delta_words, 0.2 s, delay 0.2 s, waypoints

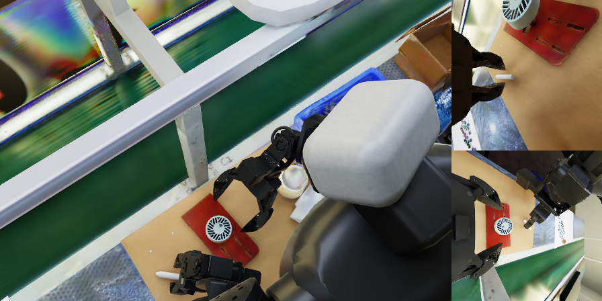R 1 1019 255, -55 70 -45, -64 -1 77, 92. L -125 1105 133, -42 90 6, -15 0 -99, 34. Camera 1127, 0 92 39, 100 0 0

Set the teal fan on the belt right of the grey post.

R left 17 down 45 near 16 tipaway 0 close 14 L left 20 up 65 away 3 tipaway 0 open 1
